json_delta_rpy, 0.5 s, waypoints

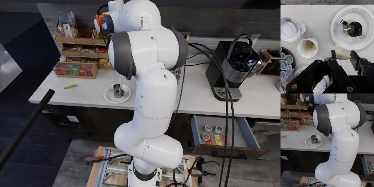R 557 196 314, -5 -7 -100, -3 100 -7, 34. Camera -204 2 852, 67 8 -74, 12 -99 0

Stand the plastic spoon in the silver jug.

{"arm": {"position": {"x": -2.1, "y": 60.2, "z": -15.0}, "rotation": {"roll": 2.7, "pitch": 4.3, "yaw": 5.5}, "grip": 0.00}}
